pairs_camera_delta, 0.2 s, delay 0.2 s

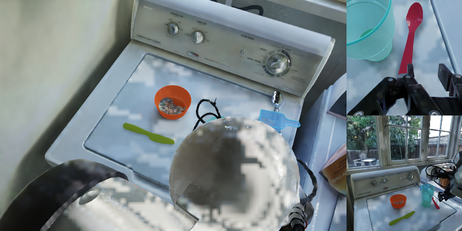R 151 162 818, 28 13 95, 78 55 -30, 41. Camera 839, 3 -54 -84

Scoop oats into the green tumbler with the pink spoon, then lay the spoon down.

position x=-27 y=+7 z=+24 rotation rx=+0.4 ry=+3.8 rz=+2.6 grip=-2
